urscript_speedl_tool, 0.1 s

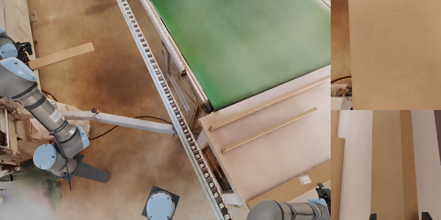R 852 1157 52, 8 45 89, 20 86 -46, 46. L -901 1069 801, -1 100 0, 40 0 -92, 78. Camera 1187, 0 91 41, 100 0 0

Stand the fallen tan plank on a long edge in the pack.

speedl(in_tool([-0.031, 0.002, 0.067, 0.00, 0.00, 0.00]), a=5) # right
rq_move(120) # right
speedl(in_tool([0.175, 0.002, -0.001, 0.00, 0.00, 0.00]), a=5) # left
rq_move(145) # left
